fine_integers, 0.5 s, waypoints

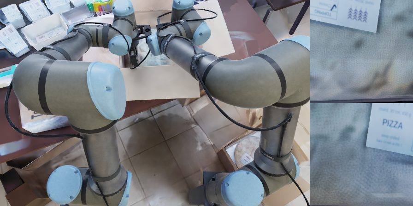R 613 -79 70, -3 5 -100, 99 15 -3, 87. L 585 105 72, -1 -9 -100, -99 -15 3, 87. Camera -46 -9 1005, 39 1 -92, 3 -100 0
61337,-7869,7021,-20126,-23395,-206,8742,58505,10535,7195,23218,-19993,754,8746

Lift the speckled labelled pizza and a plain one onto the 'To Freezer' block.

61257,-7257,7186,-19999,-23023,-596,8760,58577,9828,7259,22957,-19776,1215,8757
